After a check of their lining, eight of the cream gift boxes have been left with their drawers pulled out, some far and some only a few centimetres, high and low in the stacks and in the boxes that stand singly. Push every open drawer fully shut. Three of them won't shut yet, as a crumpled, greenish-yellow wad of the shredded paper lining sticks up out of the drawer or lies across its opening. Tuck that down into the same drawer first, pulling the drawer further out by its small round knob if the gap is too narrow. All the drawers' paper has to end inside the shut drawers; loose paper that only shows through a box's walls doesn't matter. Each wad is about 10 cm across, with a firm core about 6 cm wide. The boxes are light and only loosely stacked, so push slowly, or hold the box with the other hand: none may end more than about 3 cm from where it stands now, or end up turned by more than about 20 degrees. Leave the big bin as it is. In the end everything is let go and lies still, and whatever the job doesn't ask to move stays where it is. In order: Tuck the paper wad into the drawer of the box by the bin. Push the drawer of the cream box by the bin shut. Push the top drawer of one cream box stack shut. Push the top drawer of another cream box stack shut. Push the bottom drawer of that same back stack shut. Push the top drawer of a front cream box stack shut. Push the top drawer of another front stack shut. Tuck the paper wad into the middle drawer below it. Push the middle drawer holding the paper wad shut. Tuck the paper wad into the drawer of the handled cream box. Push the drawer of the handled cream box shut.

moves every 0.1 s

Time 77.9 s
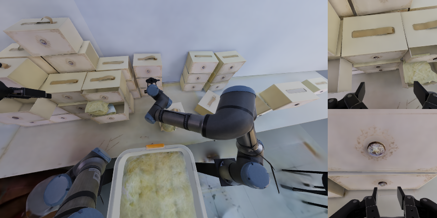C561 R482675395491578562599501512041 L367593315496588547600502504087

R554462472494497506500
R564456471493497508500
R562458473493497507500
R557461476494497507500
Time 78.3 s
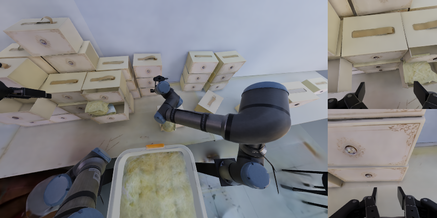C561 R496666388486580558599507514042 L367593315496588547600502504087

R541472482496498505500
R526482488497499503500
R514489493
R507494496
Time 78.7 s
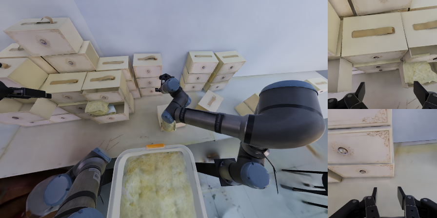C561 R503661385482581556598511515042 L367593315496588547600502504087

R504497498
R502498499
hold
hold
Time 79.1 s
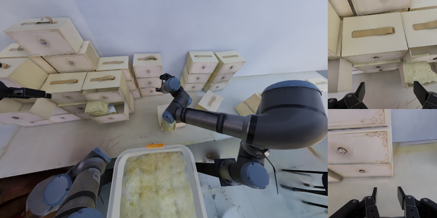C561 R504660384482581555598511515042 L367593315496588547600502504087

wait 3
R501499496
R506493484499499502500
R514486466497498504500
R523478443495497507500
R535473422493496510500
